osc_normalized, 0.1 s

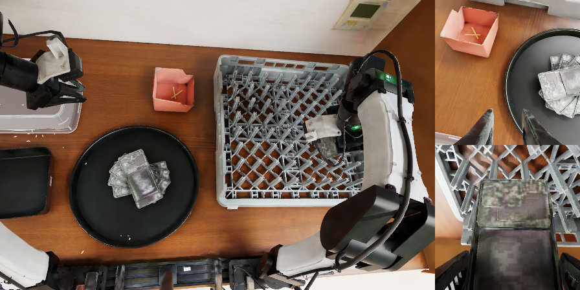R 316 -434 205, 3 -42 -91, 100 4 1, 73. L 385 206 241, 19 -63 -75, -97 -25 -4, 24. Camera 48 -12 760, 39 -15 -91, -3 -99 15

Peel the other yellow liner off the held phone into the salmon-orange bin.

[-0.016, -0.008, -0.045, 0.009, 0.000, -0.021, -0.15, 0.000, 0.000, 0.000, 0.000, 0.000, 0.000, 0.46]
